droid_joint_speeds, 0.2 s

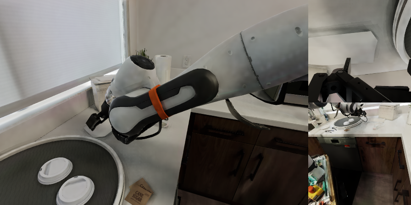R joints 41 49 -5 -74 5 161 2, 709 539 81, 48 35 -80, -55 83 3, 88. Camera 156 545 432, 83 -35 -43, -37 -93 4

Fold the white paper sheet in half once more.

[-0.03, -0.01, 0.03, 0.02, 0.02, -0.04, -0.04, 0.00]
